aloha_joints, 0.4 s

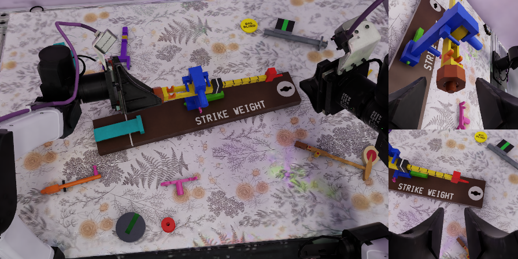R joints 8 52 49 -21 -15 -6, 301 -222 244, 84 37 -39, 40 -92 0, 28. L joints -10 103 51 31 69 -25, 351 85 147, 19 -97 -12, -69 -22 69, 62. Camera -47 19 813, 42 -2 -91, -7 -100 -1
[-0.168, 1.792, 0.890, 0.546, 1.200, -0.440, 0.72, 0.143, 0.902, 0.858, -0.368, -0.258, -0.100, 0.33]

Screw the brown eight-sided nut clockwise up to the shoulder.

[-0.170, 1.794, 0.896, 0.542, 1.198, -0.442, 0.74, 0.143, 0.902, 0.858, -0.368, -0.258, -0.100, 0.33]
